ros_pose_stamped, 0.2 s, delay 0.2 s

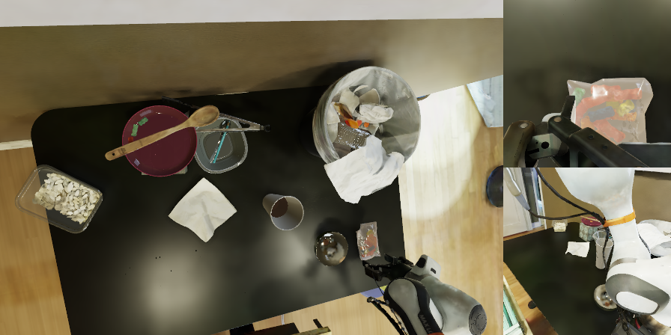R 339 -491 50, -1 0 -100, -8 100 0, 88. Camera 761 100 821, -6 -20 -98, -7 -98 21
pose: {position: {x: 0.3389, y: -0.4912, z: 0.0502}, orientation: {x: 0.040, y: -0.999, z: -0.002, w: 0.003}}
gripper: {position: 0.0882}

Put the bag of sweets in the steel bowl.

pose: {position: {x: 0.3412, y: -0.4986, z: 0.0188}, orientation: {x: 0.053, y: -0.999, z: 0.001, w: 0.000}}
